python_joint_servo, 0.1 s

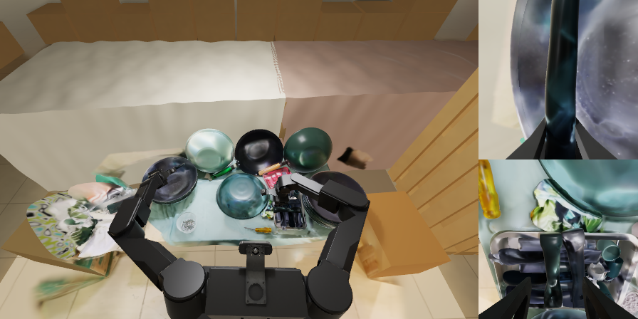R joints -80 33 96 -79 -70 42 70, 471 -153 137, 1 3 -100, 100 1 1, 47. L joints 65 -52 -73 51 19 -24 -25, 621 520 141, 69 21 -69, -55 -46 -69, 21. Camera -107 37 1171, 64 2 -77, 2 -100 -1
right.servo_j([-1.390, 0.579, 1.681, -1.382, -1.227, 0.729, 1.217])
right.gripper.move(0.047)
left.servo_j([1.126, -0.901, -1.265, 0.890, 0.327, -0.419, -0.435])
left.gripper.move(0.021)

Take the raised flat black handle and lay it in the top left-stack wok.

right.servo_j([-1.363, 0.620, 1.698, -1.387, -1.172, 0.749, 1.177])
right.gripper.move(0.043)
left.servo_j([1.109, -0.845, -1.285, 0.747, 0.294, -0.393, -0.351])
left.gripper.move(0.000)
